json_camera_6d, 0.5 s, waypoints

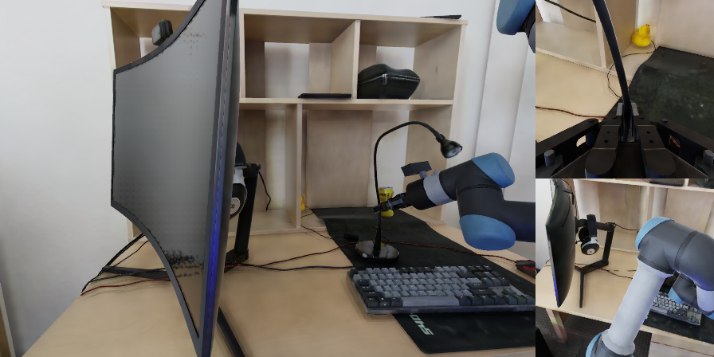R 332 87 758, -48 37 80, 83 -11 55, 7. Camera 375, -1 -98 -18
{"arm": {"position": [0.332, 0.087, 0.758], "rotation": [-0.288, -0.923, 0.256, 0.829, -0.106, 0.549], "gripper": 0.007}}

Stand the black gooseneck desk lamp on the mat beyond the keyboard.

{"arm": {"position": [0.333, 0.088, 0.759], "rotation": [-0.287, -0.923, 0.257, 0.830, -0.106, 0.547], "gripper": 0.040}}
